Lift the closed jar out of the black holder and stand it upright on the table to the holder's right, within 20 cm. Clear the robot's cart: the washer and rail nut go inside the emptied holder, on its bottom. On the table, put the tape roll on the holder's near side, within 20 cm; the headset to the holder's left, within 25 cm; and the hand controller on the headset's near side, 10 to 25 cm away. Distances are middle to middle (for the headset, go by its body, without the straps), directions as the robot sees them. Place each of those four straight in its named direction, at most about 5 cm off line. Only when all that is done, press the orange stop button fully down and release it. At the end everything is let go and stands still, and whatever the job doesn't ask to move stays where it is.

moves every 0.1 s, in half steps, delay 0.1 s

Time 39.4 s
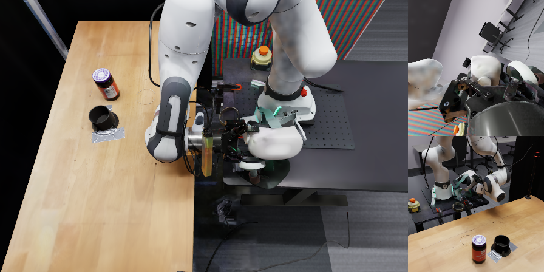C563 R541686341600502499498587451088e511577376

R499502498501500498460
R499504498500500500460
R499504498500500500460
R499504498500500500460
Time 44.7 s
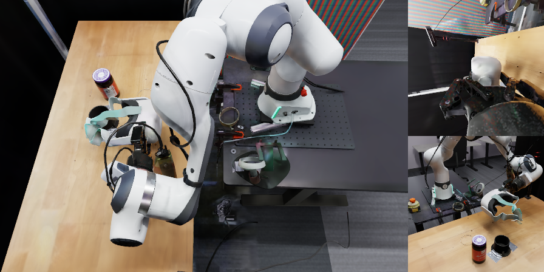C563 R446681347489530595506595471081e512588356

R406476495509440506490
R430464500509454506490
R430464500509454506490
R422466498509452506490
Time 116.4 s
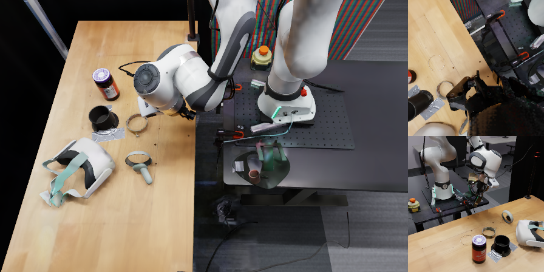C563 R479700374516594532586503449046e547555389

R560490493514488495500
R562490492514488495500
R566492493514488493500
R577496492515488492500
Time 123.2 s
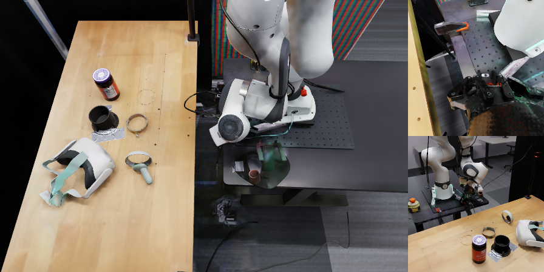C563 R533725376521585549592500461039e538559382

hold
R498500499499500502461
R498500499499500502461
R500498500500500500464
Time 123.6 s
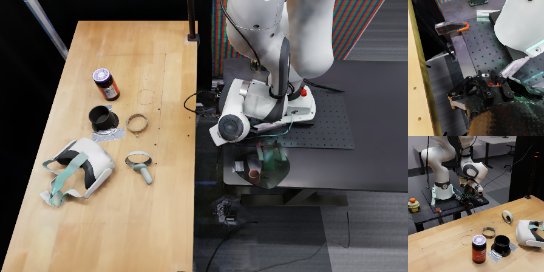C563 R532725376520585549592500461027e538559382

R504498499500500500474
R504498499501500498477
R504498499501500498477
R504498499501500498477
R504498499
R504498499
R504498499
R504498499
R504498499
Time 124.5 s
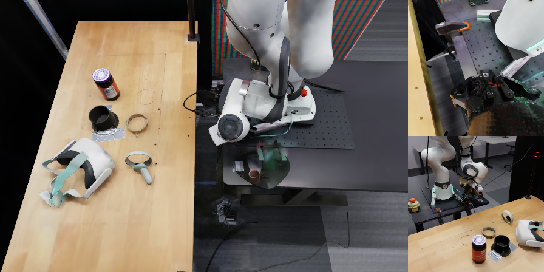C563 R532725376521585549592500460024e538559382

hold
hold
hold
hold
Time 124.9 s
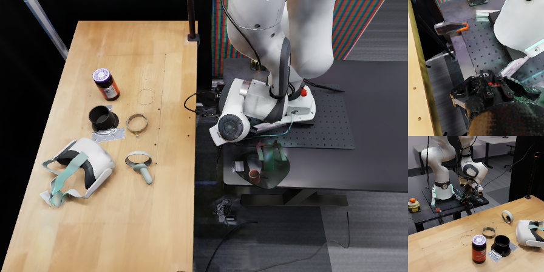C563 R533725376521585548592500460024e538559382

hold
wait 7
R498486501
R496472499
R489444489
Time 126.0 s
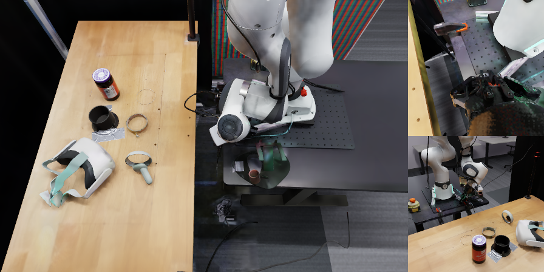C563 R534725376523584549592499460024e540558382

R479420480500498506490
R449396476500496508490
R419382476499494510490
R399398489499494510490
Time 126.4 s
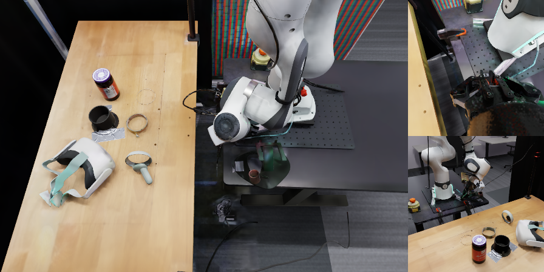C563 R532715372525584549591497459024e552555383

R394420502497498510490
R397444514498502506490
R422466518
R416478519499504502490
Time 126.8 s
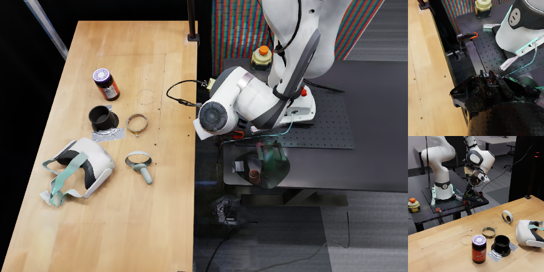C563 R519703371521585548592500460024e565553386

R408484519499506504490
R394486517499506504490
R413492514499506502490
R410498513498508501490
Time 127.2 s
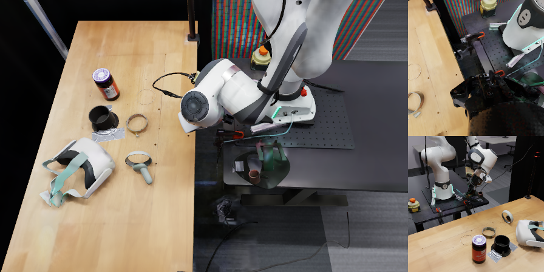C563 R508700373520587545590501457024e562553387

R406502512498510501490
R393502512497512503490
R410504513498510501490
R408506512498510501490
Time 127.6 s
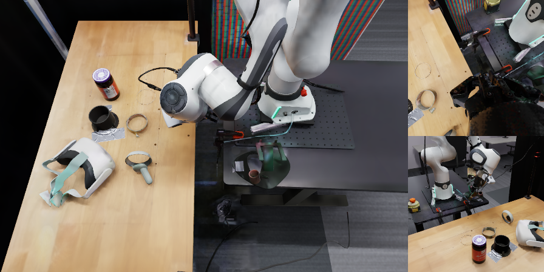C563 R497698373521588542588502452024e556554387

R403506513498512501490
R392504514497512503490
R409506515499510502490
R406508518499510502490
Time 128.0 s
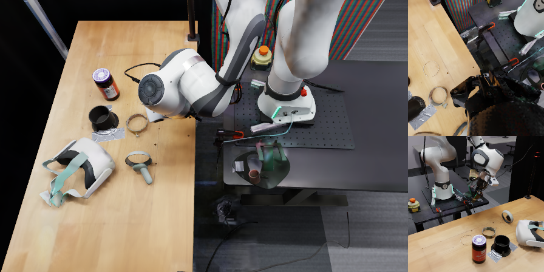C563 R485697373522590537585501447024e548555388

R402508517499512502490
R391508518499512504490
R408508519499510504490
R405510520499512504490
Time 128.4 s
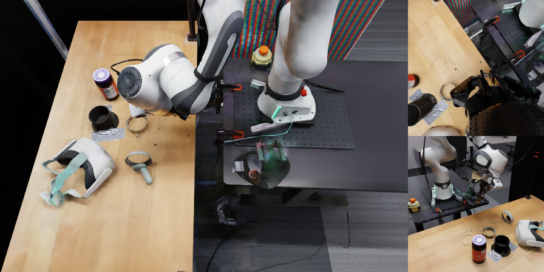C563 R473697373523592533581501442024e541557390

R401510521499512504490
R390508522499514504490
R407510522501510502490
R404510524499512502490
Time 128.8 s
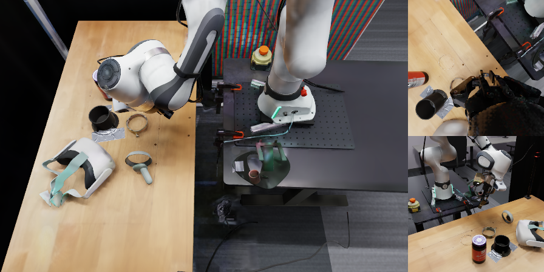C563 R461696374522593529578501437024e534559391

R401512523499512504490
R390510524499514504490
R409512523499512504490
R407512522499512502490
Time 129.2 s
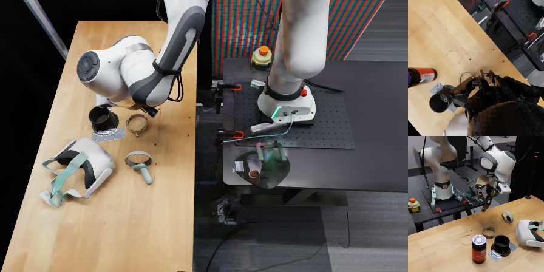C563 R449695375522594526574501433024e527563392

R403514521499514504490
R393512521499516504490
R412512520499514502490
R409514521498516501490
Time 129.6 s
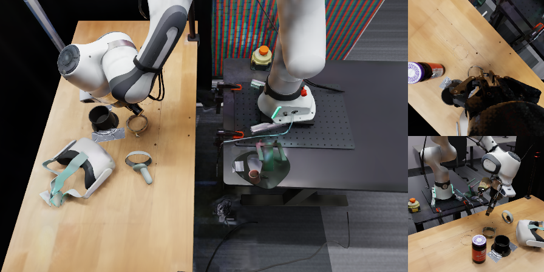C563 R437694375521595523571501430024e520566393

R404514519497518503490
R393514519495520503490
R412516520498518501490
R409522521498518501490
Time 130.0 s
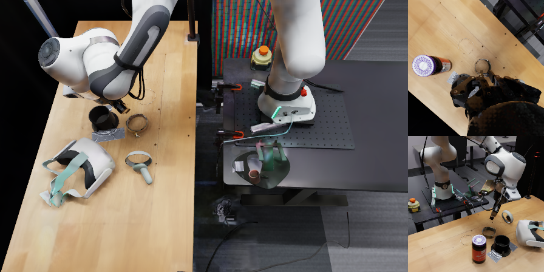C563 R425693376520596519567501426024e514571394

R405528522498518501490
R399530522497518503490
R411528522499516502490
R423538523500514500490
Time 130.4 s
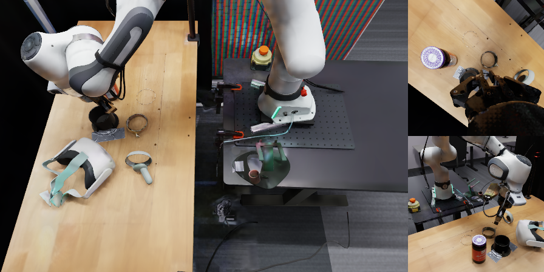C563 R414694377519597515563500423024e507578395

R434544522502510501490
R442546522502508501490
R450546524502508499490
R456540523504506499490
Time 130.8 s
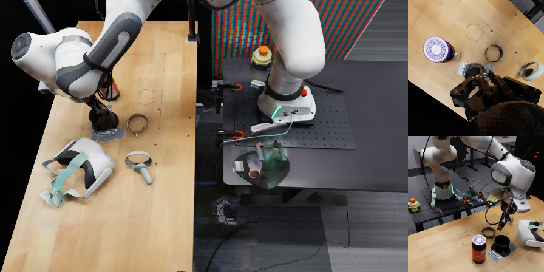C563 R406697377519597513561499421024e501584396

R460536524504506499490
R465532524506504500490
R468530525506504500490
R470530525506504500490
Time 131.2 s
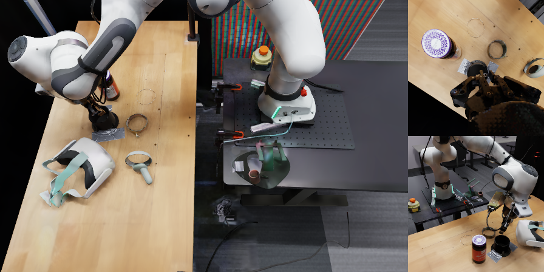C563 R402700377520597512560498420024e498589396

R470530527506504500490
R474526528506502500490
R480524528506502500490
R484520527506502500490
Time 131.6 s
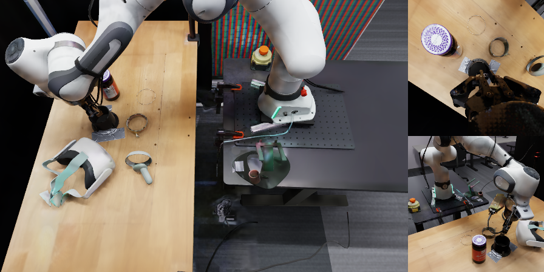C563 R400702378520597512559498420024e496592395

R487518525506502500490
R489518526506502500490
R489518526506502500490
R489518524
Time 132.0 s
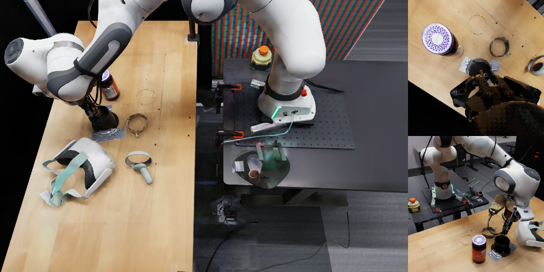C563 R399702378520597512559498419024e496593395

R491514516
R495506509
R497500505
R499496502
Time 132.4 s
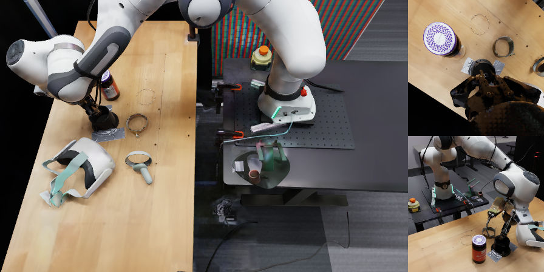C563 R398704381520597513558499419024e494595395

R502494501
R502496501
hold
R504498501
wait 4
R505512503
R509524505
R511538507
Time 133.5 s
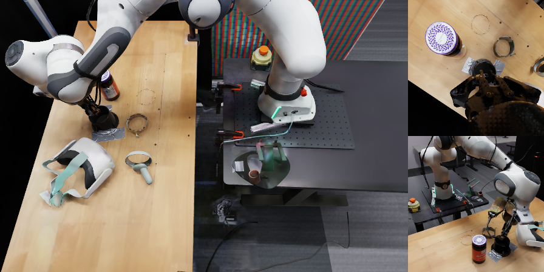C563 R398704381520597514559500419024e494595395

R511548507
R503542503
R501542502
R499540502
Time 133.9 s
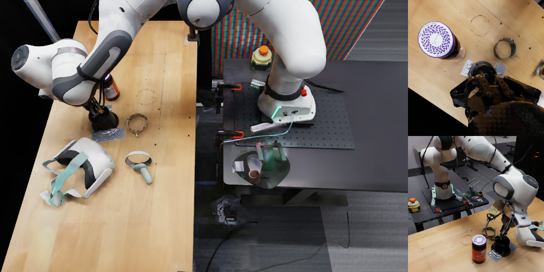C563 R400708382522596515559499419024e494596395

R499538502
R498532501
R498530501
R496528501
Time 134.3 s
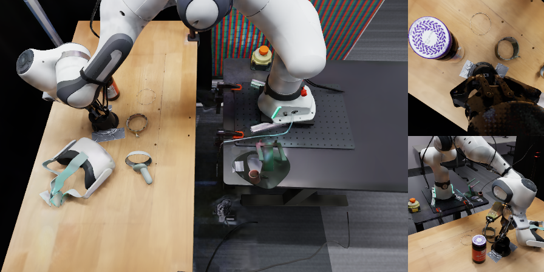C563 R401712382522596515559499419024e493597395

R496526501498500506490
R496528501
R498530501
R498526499
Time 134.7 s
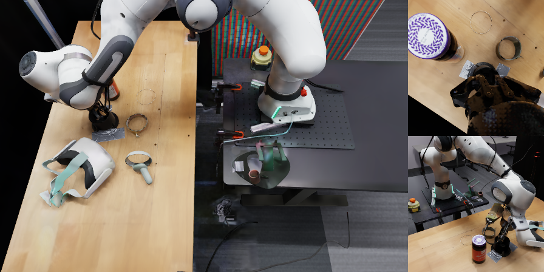C563 R401714383521596516559500419024e493597395

R496520499
R496516499
R494514498
R494514498
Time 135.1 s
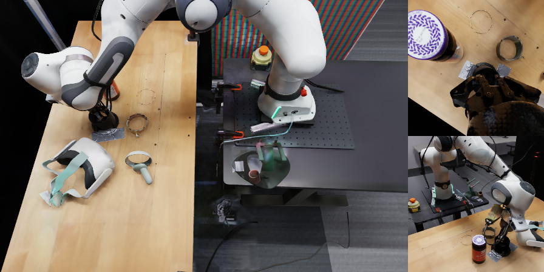C563 R401715383521596516559500419024e493597395

R494514498
R496512501
R498508501
R500504500
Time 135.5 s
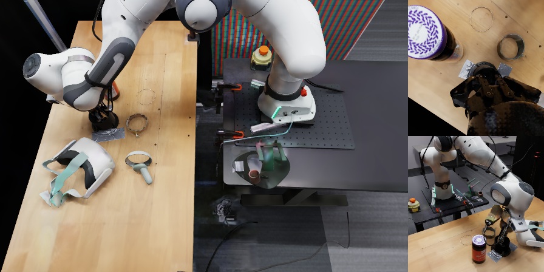C563 R401717383520597515559500419024e493597396

hold
hold
R501498498500500500514
R501496498500500500507
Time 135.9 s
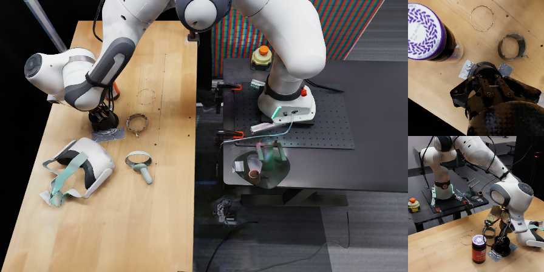C563 R401717383519597515559500419024e493598396

R501496498500500500507
R501496498
hold
hold
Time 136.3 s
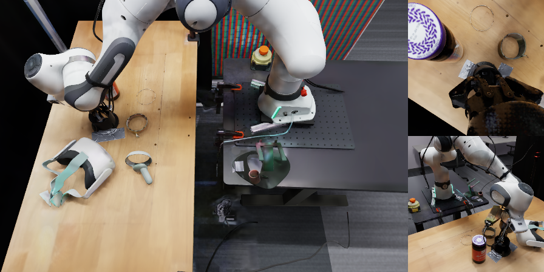C563 R401717383519597515559500419031e493597396

hold
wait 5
R500448500
R500400500
R506358502
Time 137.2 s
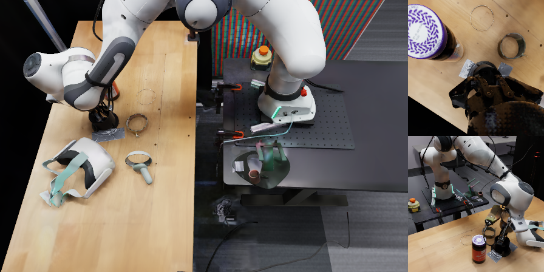C563 R400715383519597515559501419031e494596396

R514332504499502498500
R550346516497512497470
R584372525495522497470
R611424534495528497473
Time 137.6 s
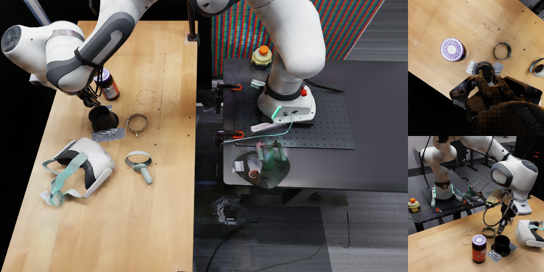C563 R400692384517597516557503418023e500586397

R623464535495532497482
R626488532494532498492
R598500520494526500500
R594500519495526503500
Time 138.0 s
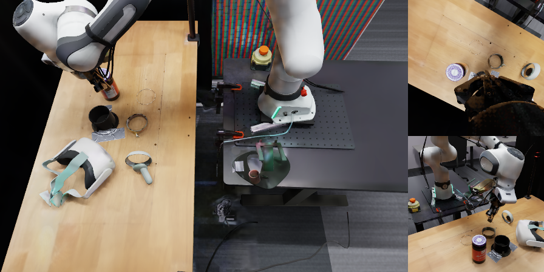C563 R414684391520597513544503410000e511574399

R594498521495526505500
R599496525495530505500
R583492522495524505500
R583490522495526505500
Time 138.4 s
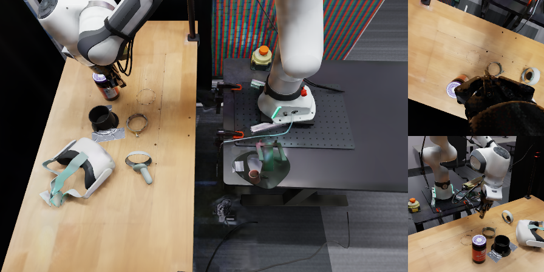C563 R426685396521597511533503406000e520567400

R585490523494528507500
R593492525494530507500
R575492520494524507500
R577490521494526507500
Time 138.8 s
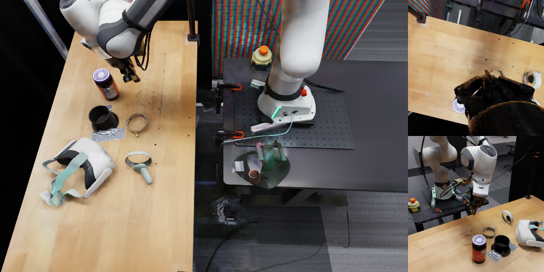C563 R438685401521597508521503402000e529561400

R579488521494528507500
R587488524494530509500
R571488519494526509500
R573488520495526509500
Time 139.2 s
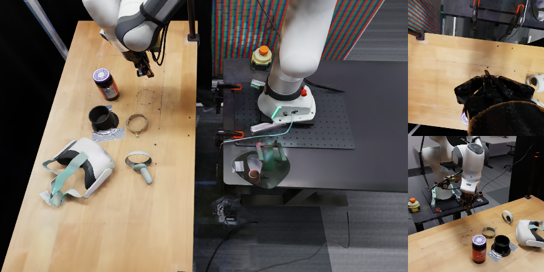C563 R450684406521598505509504400000e539557399

R575488520495528509500
R582488524495530509500
R566488518494524509500
R567486520494526509500
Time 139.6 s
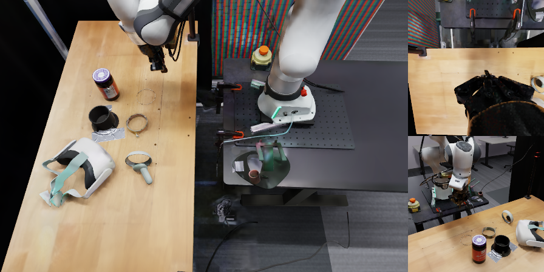C563 R461684411520598503496504400000e549554398

R568486523494528509500
R576488527494530509500
R561488521495524509500
R560488523495526509500
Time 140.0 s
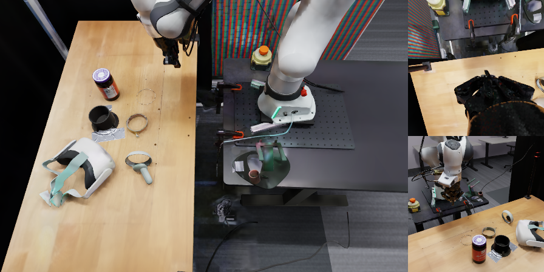C563 R473684416520598501484504401000e559553396

R562488525495528509500
R569490529494530509500
R556490523494526509500
R555490527494526509500
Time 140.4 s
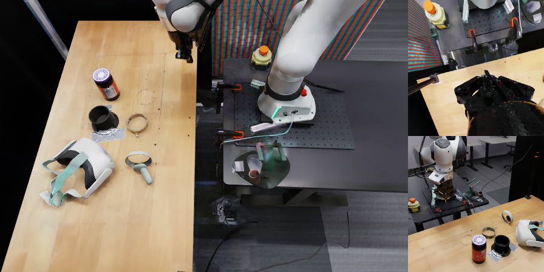C563 R484684422519598498472504404000e568552394

R556492530494528509500
R563492536494530507500
R550492528494524507500
R551492533495524505500
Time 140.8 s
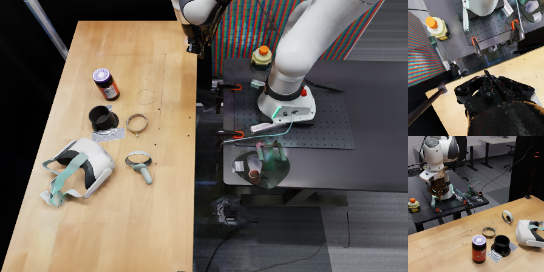C563 R494684428518598495459503409000e576553392

R555494540495526505500
R564494548495528503500
R553494543496524501500
R554494546496522499500
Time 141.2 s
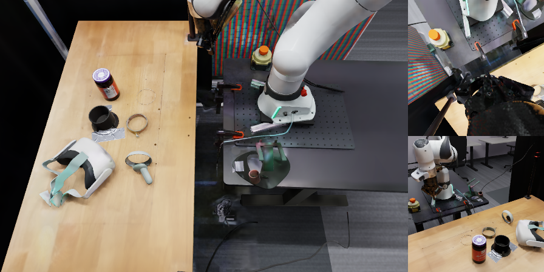C563 R504685434516598491447501415000e581554390

R555496550494524498500
R563498558495526497500
R550498551495522497500
R555498550495522497500
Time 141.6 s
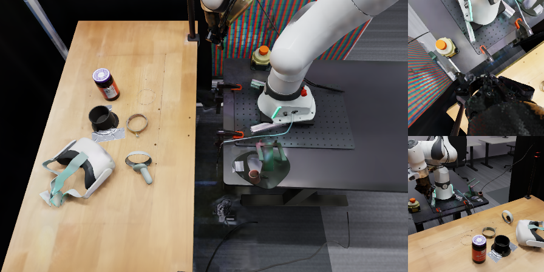C563 R513686441516598488437501422000e582554388

R559502549493524496500
R568506554493528496500
R556504546493524496500
R561508543493526496500
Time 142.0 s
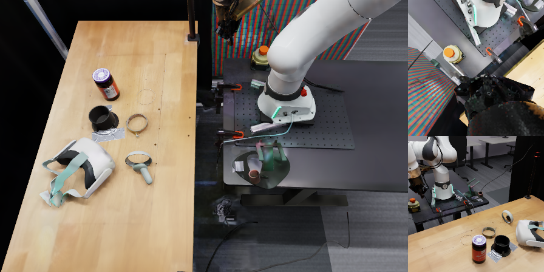C563 R522687448516597484427501431000e582554388

R567510543493526496500
R577514546493530496500
R564510540493526496500
R567512537493528496500
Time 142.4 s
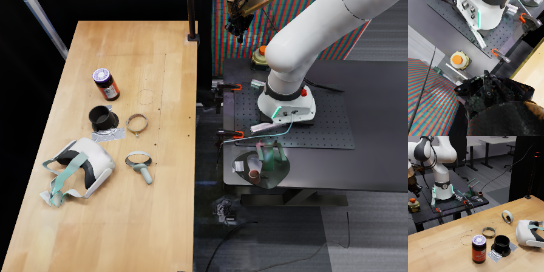C563 R533689453515597480419500442000e581554388

R572514534495528497500
R578514534495530497500
R564512530495526497500
R557512528496524499500
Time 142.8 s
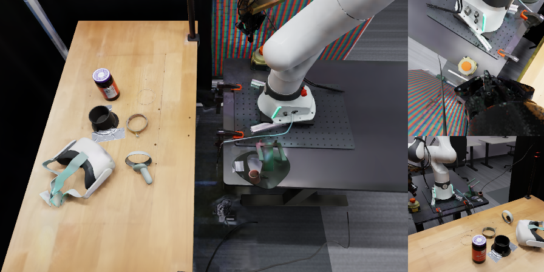C563 R544692456513596475411500454000e580554389

R548510528497520497500
R547510527499520498500
R542510528499518498500
R536508528498514499500
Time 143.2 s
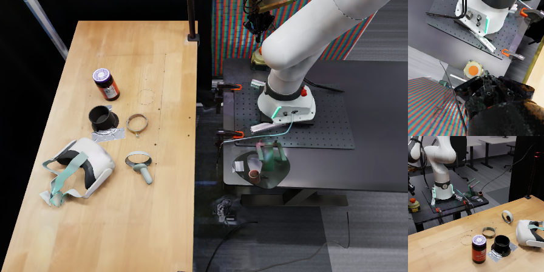C563 R551693457511595472407500463000e580554389

R530506529500512500500
R526504528501510498500
R525504530501508498500
R525504530501508498500
